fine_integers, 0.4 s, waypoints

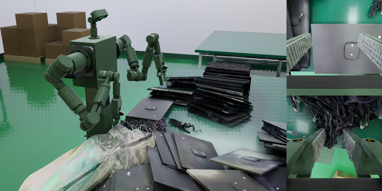R 220 -187 42, -5 -1 -100, 20 -98 0, 33. L 379 315 213, 21 0 -98, 0 -100 0, 82. Camera 944 -1676 871, -32 88 -34, 94 34 0
22019,-18691,4173,31215,3227,-772,3291,37922,31546,21308,-31230,-58,-3275,8234

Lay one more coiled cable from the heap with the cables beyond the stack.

22044,-18695,4168,31217,3214,-770,1682,37916,31549,21294,-31230,-59,-3276,8500
